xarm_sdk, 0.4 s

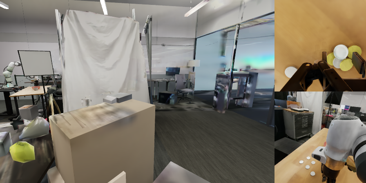R 497 220 27, -1 0 -100, -88 47 1, 46. Camera 2899 -3476 615, 7 98 -20, 100 -7 0
arm.set_servo_cartesian([497.0, 220.5, 26.8, 179.5, -0.1, -118.2])
arm.set_gripper_position(472)

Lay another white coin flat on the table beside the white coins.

arm.set_servo_cartesian([487.7, 214.5, 14.2, 179.9, -0.3, -119.8])
arm.set_gripper_position(466)
